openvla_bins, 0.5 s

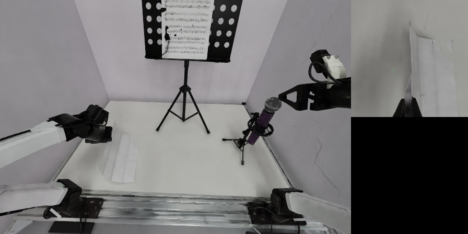R 364 -67 425, -21 -17 96, -97 15 -19, 84. L -332 97 673, -8 27 96, 99 -5 10, 8. Camera 665, 1 -76 -65

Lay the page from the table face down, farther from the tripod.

128 128 128 128 128 128 230 96 155 148 127 126 128 0
